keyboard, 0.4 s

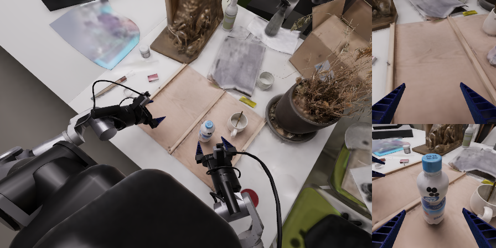R 107 742 173, -20 38 90, 98 0 21, 102. L -135 778 337, 66 58 47, 60 -3 -80, 103. Camera 879, 0 95 32, 100 0 0

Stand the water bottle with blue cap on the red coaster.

R> a11 f18 w44
